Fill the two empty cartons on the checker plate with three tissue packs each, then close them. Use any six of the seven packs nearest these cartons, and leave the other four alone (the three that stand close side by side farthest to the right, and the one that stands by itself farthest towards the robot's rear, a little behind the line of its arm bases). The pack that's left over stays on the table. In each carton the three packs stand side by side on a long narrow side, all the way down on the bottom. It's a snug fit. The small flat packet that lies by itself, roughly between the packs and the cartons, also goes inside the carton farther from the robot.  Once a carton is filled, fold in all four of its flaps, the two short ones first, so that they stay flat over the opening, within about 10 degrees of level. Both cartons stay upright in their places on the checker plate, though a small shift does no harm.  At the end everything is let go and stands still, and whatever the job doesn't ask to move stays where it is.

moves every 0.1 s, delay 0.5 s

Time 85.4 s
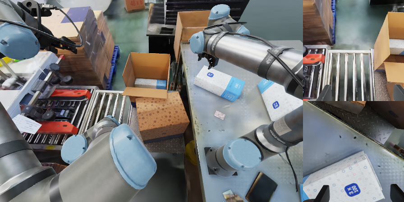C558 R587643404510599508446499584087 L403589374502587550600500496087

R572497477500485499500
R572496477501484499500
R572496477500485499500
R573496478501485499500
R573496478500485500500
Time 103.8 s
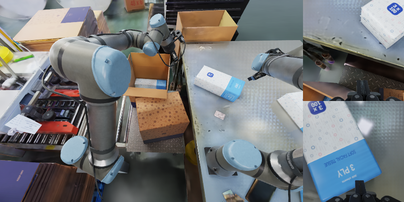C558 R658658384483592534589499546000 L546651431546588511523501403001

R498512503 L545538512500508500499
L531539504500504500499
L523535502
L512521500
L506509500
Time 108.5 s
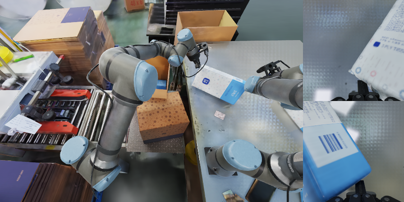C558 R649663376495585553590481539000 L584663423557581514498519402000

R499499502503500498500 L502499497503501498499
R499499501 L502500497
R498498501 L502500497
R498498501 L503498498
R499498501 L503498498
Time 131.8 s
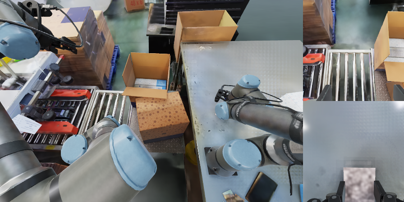C558 R609689343500600500555501583045 L403589374502587550600501495087

R451461538500496499490
R447470541500494499490
R443485544500493499490
R442491545500493499490
R440499546499493499490
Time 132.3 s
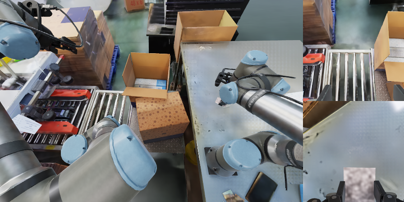C558 R597660353500600500554500584045 L403589374502587550600501495087

R441500547499492499490
R441501547499492499490
R441501547500492499490
R440501547500492499490
R441501546500492499490
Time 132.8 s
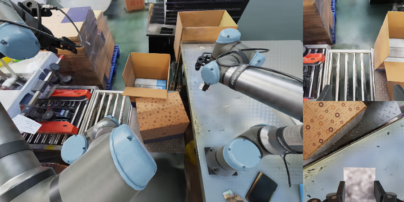C558 R574652371501600500547500588045 L403589374502587550600501495087

R441501546500492499490
R441501546500493499490
R440502546499493499490
R441501546499492499490
R441501547499492499490
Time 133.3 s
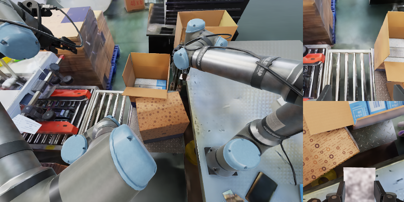C558 R544652394503600500534500594045 L403589374502587550600501495087

R441501546500492499490
R442502545500493499490
R444503543500492499490
R455502535499494499490
R467502526499495500490
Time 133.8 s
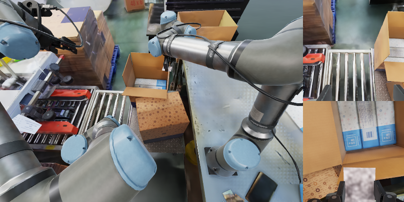C558 R518653416504600499523500597045 L403589374502587550600501495087

R484501512
R493501505
hold
hold
R499514499
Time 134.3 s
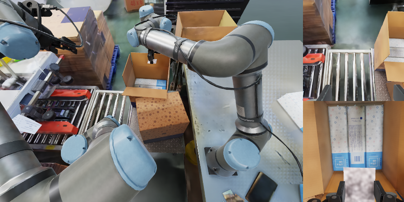C558 R495653434505600499513500599045 L403589374502587550600501495087

R498527499
R496549499
R495561500
R495572500
R495573500
R496574499
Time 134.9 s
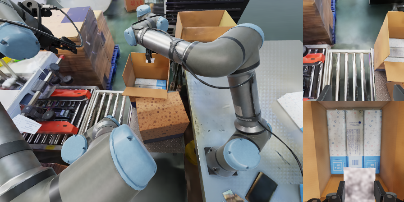C558 R493657435505600499512500599045 L403589374502587550600501495087

R495573499
R496573499
R495573500
R496573499
R495573499
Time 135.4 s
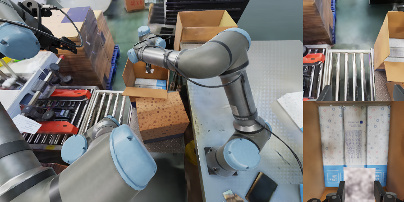C558 R491687435505600499512500599045 L403589374502587550600501495087

R497562499
R497552499
R498534500
R499526500
R499512500
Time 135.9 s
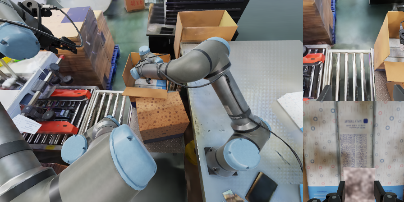C558 R489719435505600499512500599045 L403589374502587550600501495087

R499506500
hold
hold
R500500500500500500515
R500500500500500500515
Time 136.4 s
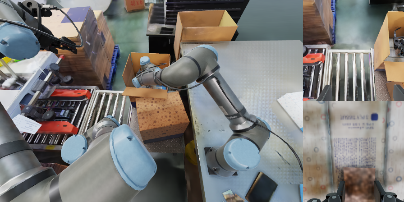C558 R489736435505600499512500599045 L403589374502587550600501495087

R500488500500500500523
R500476500500500500513
R501455500500500499512
R503443499
R504432499500500499507
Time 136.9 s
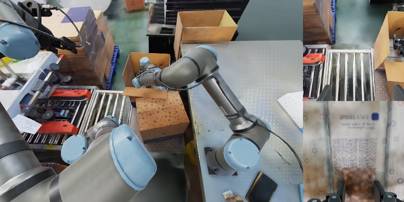C558 R489736435505600499512500599055 L403589374502587550600501495087

R505428499
R505427500500500499505
R505425501
R505426501501500499506
R506425500
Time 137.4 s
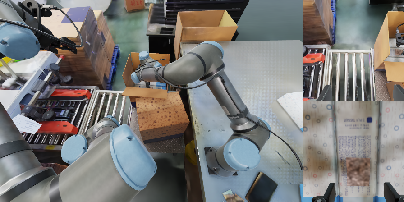C558 R489717435506600499512500599072 L403589374502587550600501495087

R506426501500500499506
R505425500
R505428501500500499505
R505430500
R505446501
